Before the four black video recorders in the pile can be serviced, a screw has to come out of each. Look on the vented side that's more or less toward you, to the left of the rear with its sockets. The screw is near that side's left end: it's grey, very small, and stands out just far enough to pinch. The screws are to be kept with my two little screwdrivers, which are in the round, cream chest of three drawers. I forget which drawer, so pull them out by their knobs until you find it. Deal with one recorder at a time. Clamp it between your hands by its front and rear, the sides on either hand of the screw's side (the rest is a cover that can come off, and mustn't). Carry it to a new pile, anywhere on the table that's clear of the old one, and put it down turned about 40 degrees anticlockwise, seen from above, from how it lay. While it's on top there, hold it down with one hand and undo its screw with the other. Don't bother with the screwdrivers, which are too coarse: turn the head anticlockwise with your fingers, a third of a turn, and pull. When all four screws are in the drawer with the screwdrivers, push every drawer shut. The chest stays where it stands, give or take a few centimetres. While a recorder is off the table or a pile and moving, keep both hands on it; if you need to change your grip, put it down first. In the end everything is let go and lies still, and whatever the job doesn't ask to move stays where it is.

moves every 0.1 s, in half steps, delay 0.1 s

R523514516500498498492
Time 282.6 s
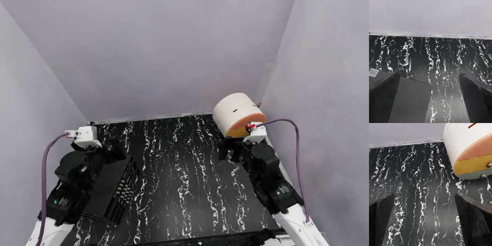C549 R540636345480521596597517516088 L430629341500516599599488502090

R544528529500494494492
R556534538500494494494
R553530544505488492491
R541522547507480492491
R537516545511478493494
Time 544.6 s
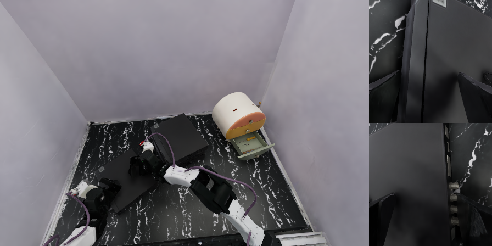C549 R431705352429549550570548553085 L404706327465549580564450558085

R517496511 L479510483495490510500
R517496511 L479510483493490510500
R517496511 L477510482493490510500
R517496511 L479510483493490510500
R517496511 L479510483493490510500
R517496511 L477510482495490510500
R515496511 L479510483495490510500
R515496509 L479512485493490508500
R515496511 L479514485493488508500
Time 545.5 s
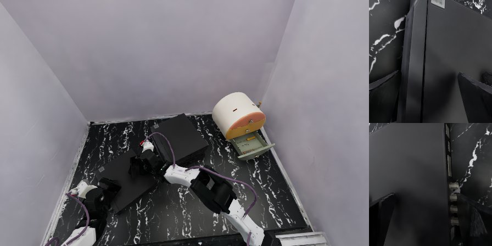C549 R431705352428550548569548554085 L404705328465547581564450557085

R513496511 L481518483491490507500
R513496509 L483520483492490505500
R513496511 L487524481488492505500
R513498509 L489528479488494503500
R511498509 L493524483488496501500
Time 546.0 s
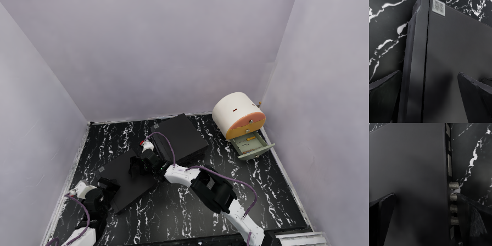C549 R431705351427551547569548554085 L402704327461545580563450559085

R511496511 L499524486488500501500
R509496511 L501518490490500499500
R507498511 L502512494494502500500
R505502508 L500506496
R504506506 L500504498
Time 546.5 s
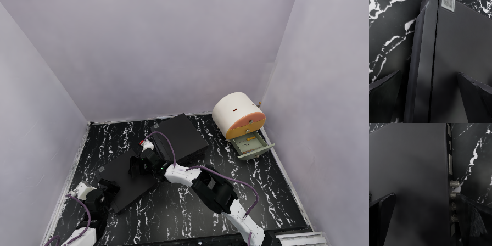C549 R431704351428551547569548554085 L402706326460548578563453561085

R504506504 L502504498
R504508504 L504504498
R502508502 L504502498
R502506500 L504504498
R500506500 L504502498
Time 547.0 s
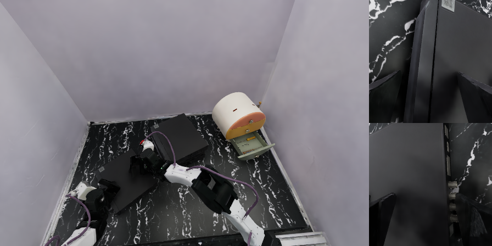C549 R432704352429551548570548553085 L402706326460548578563453561085

R500506500 L502502498
R500506500
R500506500
R500506500 L502504498
R500504500 L502504498
R500504500 L502504498
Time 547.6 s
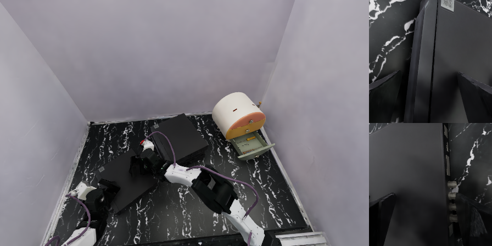C549 R432704352428551548570548554085 L402706326460548578564453561085

R500504500 L502504498
R500504500
R500504500
R504506500 L503504508
R506506500500502500500 L507506517
R500506496 L511504521
R494502494 L512500523
R487494491 L517498521
